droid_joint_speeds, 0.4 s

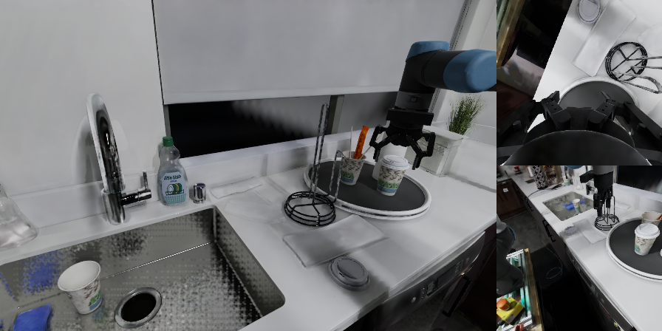R joints -198 -82 99 -107 -91 -143, 552 -46 202, 0 -2 -100, 82 57 -1, 85. Camera 141 580 459, 84 -36 -41, -38 -92 4

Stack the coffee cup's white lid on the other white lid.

[-0.17, 0.33, -0.37, 0.02, -0.02, -0.84, 0.00]
